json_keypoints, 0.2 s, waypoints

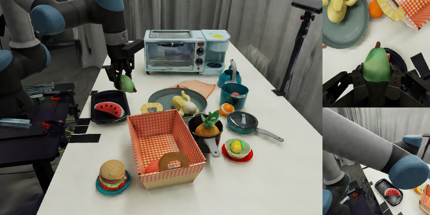R 464 -137 161, 6 6 -100, -66 -75 -9, 51. Camera 450 -928 542, 16 83 -54, 98 -19 0
{"arm": {"points": [455.8, -144.1, 280.4, 486.8, -110.0, 164.1, 440.2, -163.0, 157.7]}}

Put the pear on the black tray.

{"arm": {"points": [423.4, -77.3, 280.0, 441.6, -58.6, 161.8, 421.3, -81.8, 159.1]}}
